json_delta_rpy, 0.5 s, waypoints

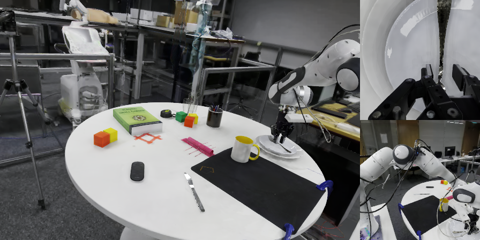R 595 -341 39, -5 2 -100, 45 89 0, 35. Camera 161 846 547, 65 -66 -38, -66 -74 13

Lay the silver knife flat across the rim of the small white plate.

{"arm": {"position": {"x": -3.3, "y": 32.0, "z": 100.6}, "rotation": {"roll": 0.0, "pitch": 0.1, "yaw": 0.0}}}
